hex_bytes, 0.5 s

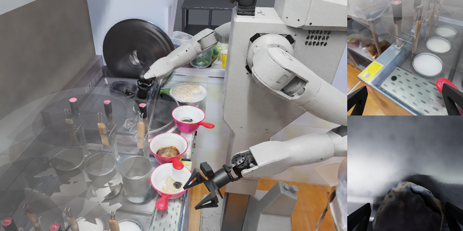R -205 909 1397, -26 97 1, 4 0 100, 89. L 64 790 651, -85 38 -36, -39 0 92, 90. Camera 982, 0 56 83, 100 0 0

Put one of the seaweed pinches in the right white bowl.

8058087FF81B7E28043D3800800800800800800023
